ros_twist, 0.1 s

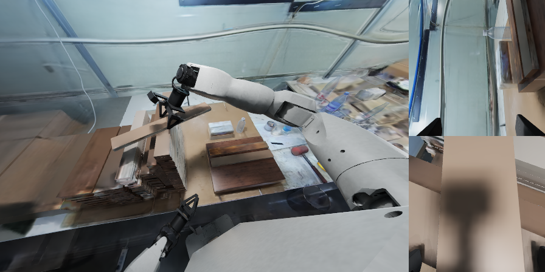R 595 28 463, -9 64 -77, 99 13 -1, 88. L 297 18 197, 47 -88 0, 0 0 -100, 56. Base. Head -25 52. Camera 179 26 825, 56 -26 -78, -42 -91 0

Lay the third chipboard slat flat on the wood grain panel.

right_twist: {linear: {x: 0.000, y: -0.004, z: -0.006}, angular: {x: 0.00, y: 0.00, z: 0.00}}
right_gripper: {position: 0.090}
left_twist: {linear: {x: 0.000, y: 0.000, z: 0.000}, angular: {x: 0.00, y: 0.00, z: 0.00}}
left_gripper: {position: 0.056}
cmd_vel: {linear: {x: 0.000, y: 0.000}, angular: {z: 0.00}}
head: {pan: 0.00, tilt: 0.00}
